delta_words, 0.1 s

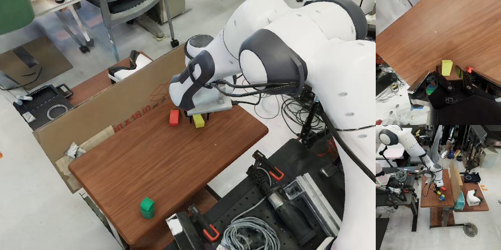R 35 949 754, 0 100 1, -98 0 -22, 56. Camera 972, 0 79 61, 100 0 0

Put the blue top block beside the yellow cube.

R right 10 up 52 away 4 tipnear 1 open 1
